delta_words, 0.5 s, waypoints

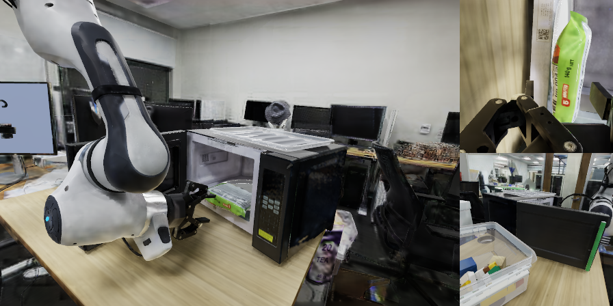R -40 283 541, 60 30 74, 19 -95 23, 62. Camera 363, 1 23 97, 100 -6 0

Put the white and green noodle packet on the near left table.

R right 43 up 3 away 33 tipaway 2 cw 1 tipright 2 close 1
